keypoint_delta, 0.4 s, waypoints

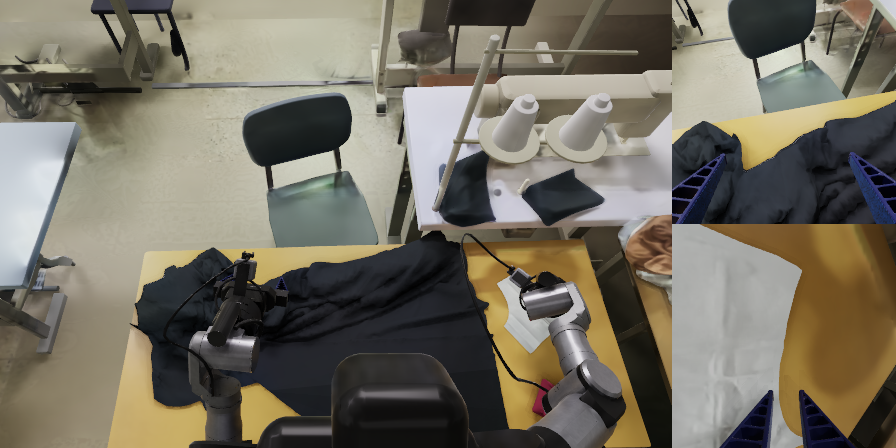R 596 1287 475, 29 87 41, 60 -49 63, 23. L -186 1062 438, 10 57 81, 99 2 -14, 103. Camera 1317, 0 88 48, 100 0 0

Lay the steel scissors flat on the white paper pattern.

R495462477509501501531490492
